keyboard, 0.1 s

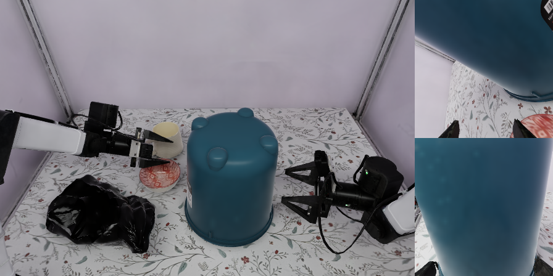R 188 515 435, -95 6 30, 30 5 95, 94. L -117 511 556, 96 28 7, -17 76 -63, 52. Camera 651, -1 64 77, 100 1 0

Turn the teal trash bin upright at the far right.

R> f1 L> d4 s3 i2 e2 l1
